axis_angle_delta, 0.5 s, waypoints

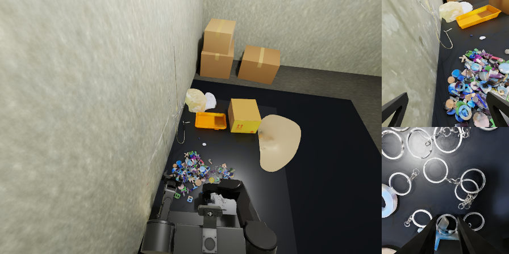R 374 -48 17, 5 -12 -99, -100 3 -5, 28. L 434 222 281, 92 0 -40, -13 -95 -29, 99. Camera -53 69 1472, 62 3 -79, 5 -100 0

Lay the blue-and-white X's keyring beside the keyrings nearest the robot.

right position: 0.0 -0.4 2.6; rotation: 0.95 0.31 -0.10 0.6; gripper: 1.7
